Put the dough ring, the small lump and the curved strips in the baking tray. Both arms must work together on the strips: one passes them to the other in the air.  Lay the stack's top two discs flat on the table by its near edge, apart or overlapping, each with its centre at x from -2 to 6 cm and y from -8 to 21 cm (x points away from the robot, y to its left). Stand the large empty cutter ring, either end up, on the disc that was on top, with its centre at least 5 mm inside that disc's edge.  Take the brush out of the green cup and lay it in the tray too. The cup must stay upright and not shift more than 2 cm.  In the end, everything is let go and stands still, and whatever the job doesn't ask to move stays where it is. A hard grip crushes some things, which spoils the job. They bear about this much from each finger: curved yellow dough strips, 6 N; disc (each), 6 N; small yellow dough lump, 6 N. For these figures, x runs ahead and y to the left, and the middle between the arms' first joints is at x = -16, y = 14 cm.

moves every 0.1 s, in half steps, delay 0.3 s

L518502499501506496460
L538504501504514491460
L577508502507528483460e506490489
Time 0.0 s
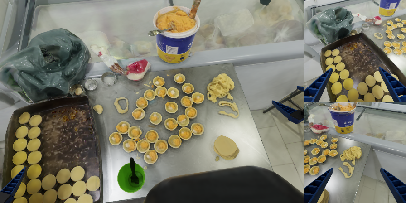C565 R605631315462560570588499548101e625625212 L403632262519558579597502476101e419623161

L606512501509538475478e504488489
L618518497505544470491
L624516498507546471500
L628514501510546469500e491512519
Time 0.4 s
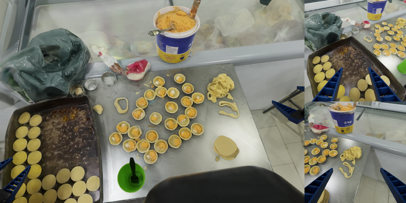C565 R605631315462560570588499548101e625625212 L417633263540551576590494458047e419624161

L630514501510548469500e484506522
L629516497508548469500
L628512499510548469500
L624512500509546471500e478526557
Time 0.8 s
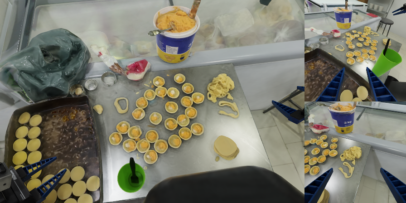C565 R605631315462560570588499548101e625625212 L444636262573535559568480429046e418627166

L618510499509544471500e472520564
L586510495504532480500
L559506498502522486500
L526502501501510492500
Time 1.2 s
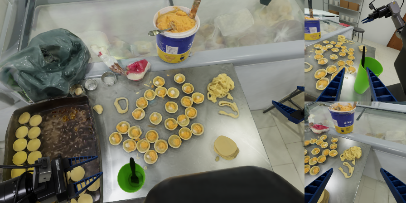C565 R605631315462560570588499548101e625625212 L469639262593514533536476410046e415632175

L508500501e489492506
Le488486500
hold
hold
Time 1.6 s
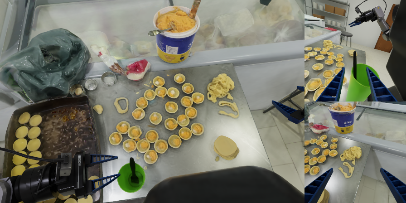C565 R605631315462560570588499548101e625625212 L476639262597507525526475407046e413635182

hold
L514502502500500502500
L530502505499500504500
L549502509501502506500
L561502511501502508500e487496518
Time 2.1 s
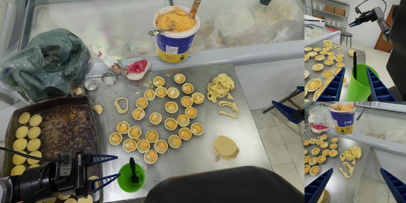C565 R605631315462560570588499548101e625625212 L477640262597508525526474407046e412634182

L548500507e487494514
L528500501
L512500500502500500460
L504498499502500500460
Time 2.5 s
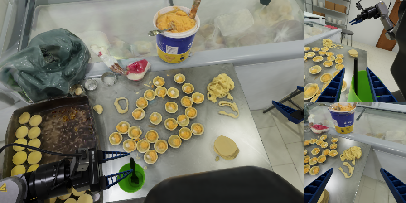C565 R605631315462560570588499548101e625625212 L487640265596512525527475407046e411634184

L502500498500500500474
L502500500500500500493
L502498500500500500493
L500498500500500500493
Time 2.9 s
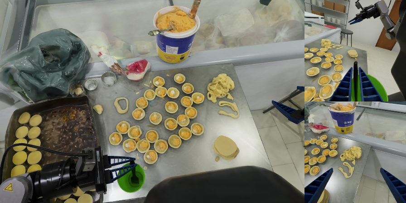C565 R605631315462560570588499548101e625625212 L488640265596512525527476407013e411634184

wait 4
L500488500
L500476500
L500440500
L500410500
L500388500
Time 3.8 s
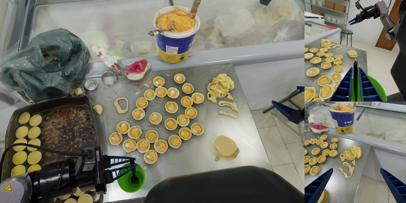C565 R605631315462560570588499548101e625625212 L488638265596512525527475407013e409633185

L500376500
L499374504
L497380508
L478408533
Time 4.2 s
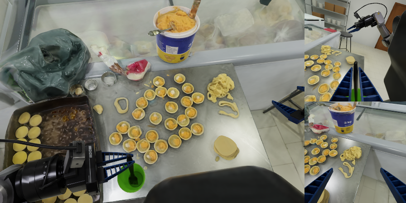C565 R605631315462560570588499548101e625625212 L488615265596512525527474407013e403626190

L461436556503500505490e473460570
L442468587499498504490
L433488602499498504490
L427498611495498503490
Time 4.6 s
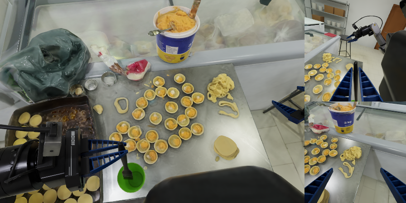C565 R605631315462560570588499548101e625625212 L484596271596513525527475407013e396616202

L428498609495498503490
L428502607495496505490
L429506603495496507490
L429534581489492518490
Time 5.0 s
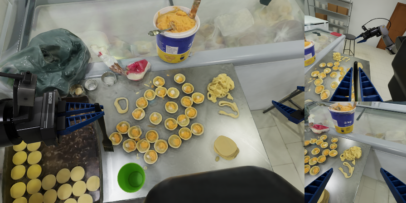C565 R605631315462560570588499548101e625625212 L469595292595516525529474408013e394609217

L429558558483486525490
L425584533476482534490e489446496
L424602517471478539490e487444483
L421612510470478543490
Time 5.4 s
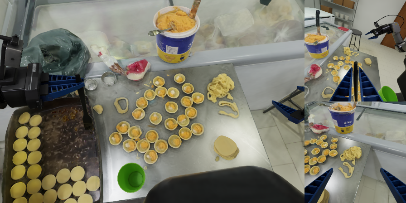C565 R605631315462560570588499548101e625625212 L454602309591530529538471412013e395602229

L423614509470478543490
L428612507470478543490
L430612508470478545490
L442616508465476549490
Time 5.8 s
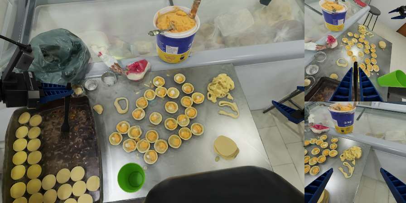C565 R605631315462560570588499548101e625625212 L439624312572562532560469426013e394594229

L456622508462474552490e521490551
L470626507462476554500e532500569
L474626508461476556500
L482624507468480545500
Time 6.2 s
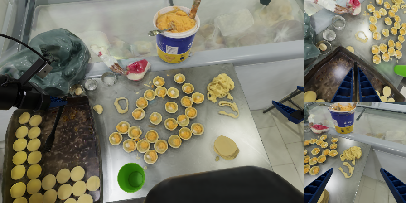C565 R605631315462560570588499548101e625625212 L425649313539589523582478448009e397593236

L489622506476484534492
L490604500486490520492
L500582498493498507492e524522523
L496550497e512504512
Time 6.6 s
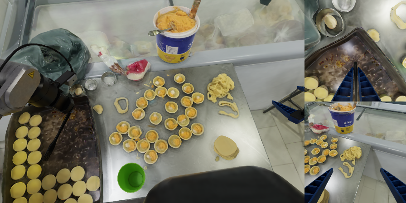C565 R605631315462560570588499548101e625625212 L420675315504600504594498466009e405597249

L496524497
L498508502
L500504500
hold
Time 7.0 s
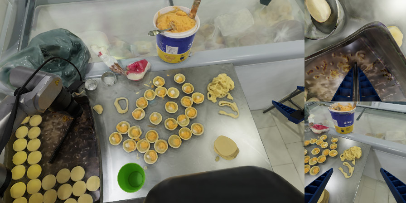C565 R605631315462560570588499548101e625625212 L420686315501600501594500467009e409601254

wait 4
L500502500500500500524
L500502500500500500524
L500490500500500502517
L498478500
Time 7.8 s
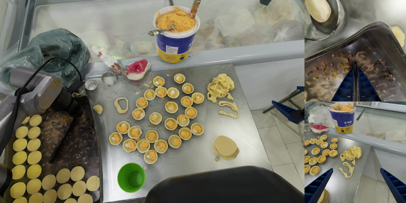C565 R605631315462560570588499548101e625625212 L420687315501600501594500467014e409601254

L512446502502512498500e489458496
L524422502505522497500e487442494
L553422510507536495500
L581436511507548495500
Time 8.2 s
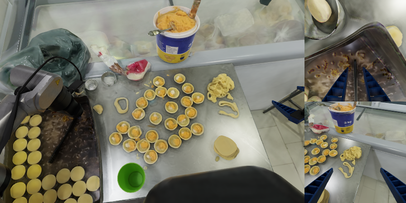C565 R605631315462560570588499548101e625625212 L421684314501600501594500465031e409599254

L611460518507554493500
L624480524508556491500
L626504523506556491500
L624514522507554493500e551504542
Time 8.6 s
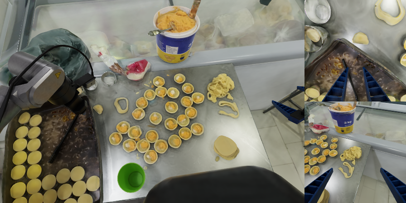C565 R605631315462560570588499548101e625625212 L436670317505600505577499436031e411592256

L610534520507548493500e552510538
L594546517505544495500
L559542509503528496500
L536532504502516498500
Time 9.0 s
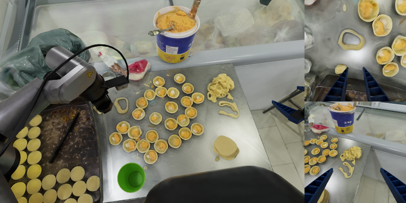C565 R605631315462560570588499548101e625625212 L462673321514599507546500411031e419594263

L510518502500506500500
L504506499
hold
hold
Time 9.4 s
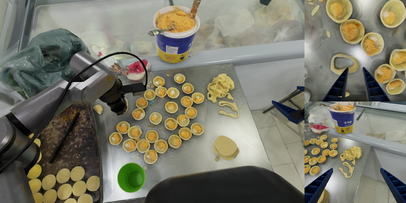C565 R605631315462560570588499548101e625625212 L471680323516599506532500405031e425597267

hold
L498510500
L496522501
L496534501500502500500
L496540501
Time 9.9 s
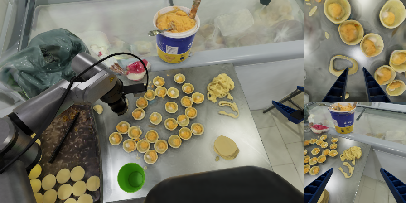C565 R605631315462560570588499548101e625625212 L470680323516599505532500405031e426598267

L498530500
L498516498
L500506500500502500479
L500502500500502500479
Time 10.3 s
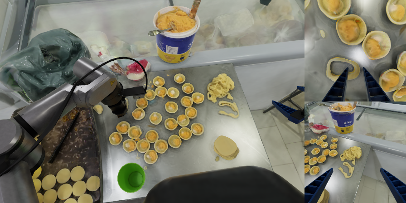C565 R605631315462560570588499548101e625625212 L470687323516599505531500405031e427601267

L500500500500500500488
L500500500500500500492
L500494500500500500493e498486502
L500490500500500500493e498482502
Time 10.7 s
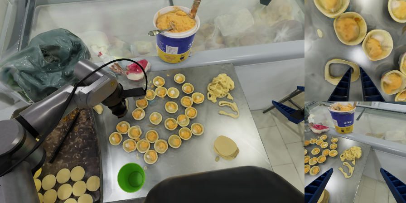C565 R605631315462560570588499548101e625625212 L470688323516599505531500405018e427601267

L500472502
L500456502
L502456502
L502464502
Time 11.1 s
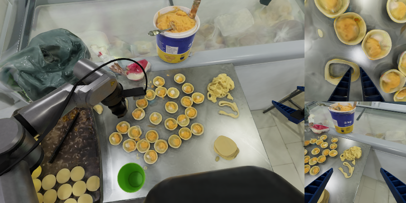C565 R605631315462560570588499548101e625625212 L469685322516599505531499405017e427599267

L502482500
L500492502
hold
hold
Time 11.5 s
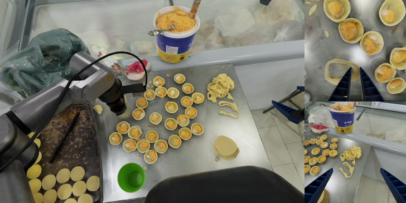C565 R605631315462560570588499548101e625625212 L470679323516599505531500405017e425596267

L494486491
L489476484
L467464459
L450456436
L432462417
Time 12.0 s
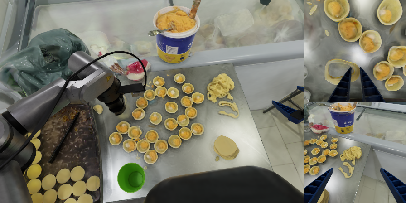C565 R605631315462560570588499548101e625625212 L468677321516599505531500405017e421593264

L429472406
L424488401
L424496401
L424508401
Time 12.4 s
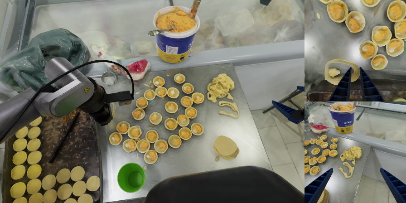C565 R605631315462560570588499548101e625625212 L456669305516599505531500405017e408587252

L426516403
L436544413
L444566425
L465572447
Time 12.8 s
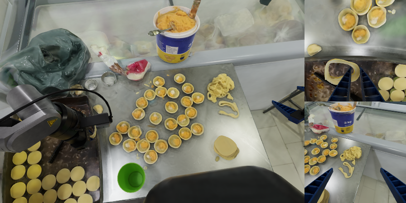C565 R605631315462560570588499548101e625625212 L441670285517598506530500405017e396581234

L479570470
L494546489
L497526493
L500510500
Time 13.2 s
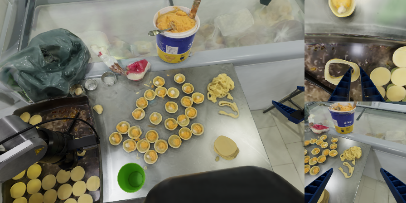C565 R605631315462560570588499548101e625625212 L433682275516599506531500405017e393580224

L500504500
hold
hold
L500500502502500500514
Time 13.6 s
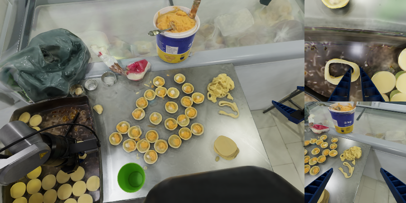C565 R605631315462560570588499548101e625625212 L432686274516599505531500405017e392583225

L500500502502500500511
L500490498500500500506
L500482498
L501456514500500502500
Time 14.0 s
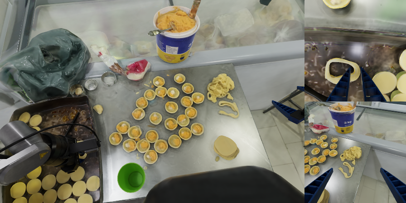C565 R605631315462560570588499548101e625625212 L432686275516599506531500405024e392583225

L505434527499500506500
L511430565500500512528
L516440590497500516528
L525456612497500516516
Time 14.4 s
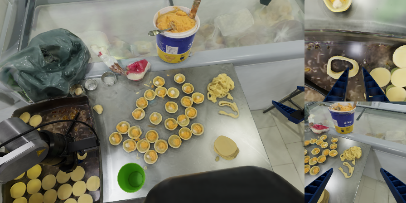C565 R605631315462560570588499548101e625625212 L432679276514599503531499405028e394582228

L525468622497498516500
L526482625497500516500
L526492627497500518500
L522502614497498516500
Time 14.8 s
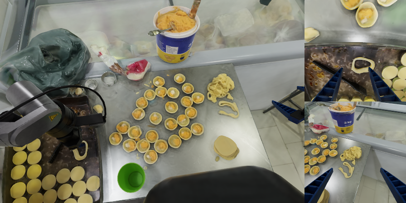C565 R605631315462560570588499548101e625625212 L436670296502600500533499406055e403584245

L520508601498498514500
L512514567498498510500
L509516538499500506500
L499510516e528492515
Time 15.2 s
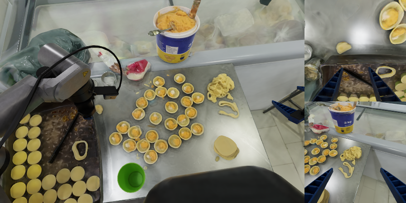C565 R605631315462560570588499548101e625625212 L440670319491600497533500406055e419588263

L499502504e511486506
L495496503
hold
hold
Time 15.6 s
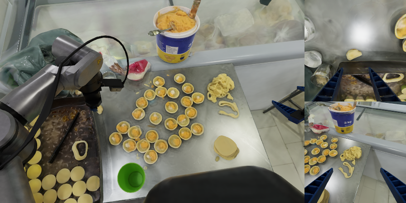C565 R605631315462560570588499548101e625625212 L441672324489599496533500406055e429590269

hold
L500512502
L502524502
L500548500
L500564502500502500500
L498564498e519522507
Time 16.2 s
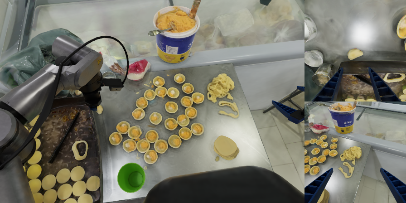C565 R605631315462560570588499548101e625625212 L441673324489599496533500406055e429590269

L498554498e519516507
L496530499
L500516498
L500506500500500500482
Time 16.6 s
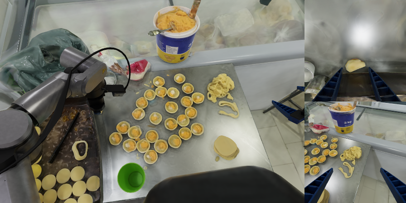C565 R605631315462560570588499548101e625625212 L441686325489599497532500405055e431595270

L498504500500500502482
L498502500500500500490
L500500500
L500494500e506484503
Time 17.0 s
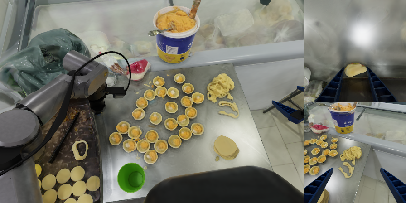C565 R605631315462560570588499548101e625625212 L442688325488599497532500405041e433595271

L500488500e506480503
L496468499500502502507
L498452500
L500454502
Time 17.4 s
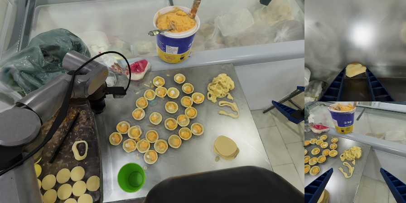C565 R605631315462560570588499548101e625625212 L442687325489599496532500405041e433593271

L500464502
L500480500
L500492500
hold
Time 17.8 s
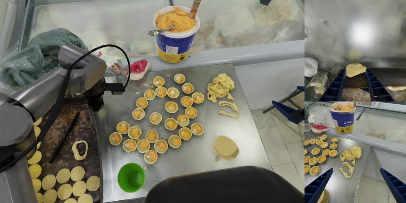C565 R605631315462560570588499548101e625625212 L442679325488599496532500405041e432589271

hold
R493516505495494493460 L500482500
R484532511490486486460 L500466502
R468560521478472474460e542426540 L487456481
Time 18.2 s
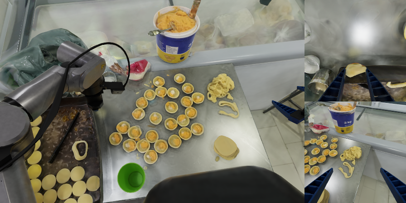C565 R605631315462560570588499548101e626623213 L441678325488599496532500405041e431587270

R456584529470460462464e551394568 L471452458
R452606528463454455476 L446476427
R450606532464454453491 L437502407e415458432
R449602538464452453500 L438540404e428480438
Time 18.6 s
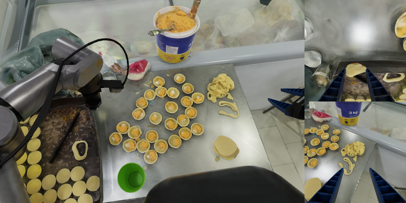C565 R599643319463575554577492564040e630614223 L439670320489599496532500405041e425583266

R450600540464450451500e440484674 L446562417
R449602544462448449500e407528678 L467574443
R438602550463444447500e374542681 L482576466
R441576544471454458500e385524642 L495552485
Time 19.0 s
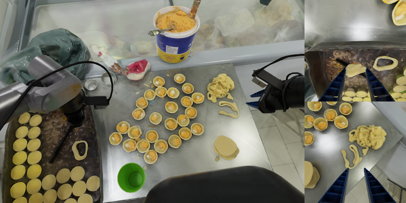C565 R591664324476594524552492585031e628601247 L428676303488599497532501405041e412578256

R453544536483468472500e412502594 L497528491e494530499
R482516519494488489500 L500510502e494522497
R495502505 L502506500
hold
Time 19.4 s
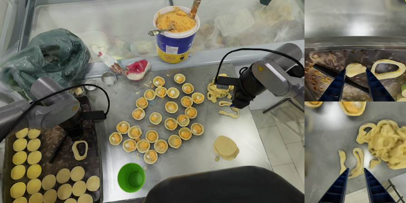C565 R583679329497600502526499597031e614605270 L425686299488599496532500405041e409582254

hold
hold
hold
hold
